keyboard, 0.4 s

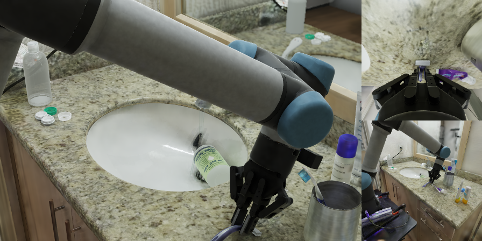R 110 603 706, -38 87 -32, 64 0 -77, 14. Camera 632, 0 49 87, 100 0 0

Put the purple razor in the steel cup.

> r14 w1 x14
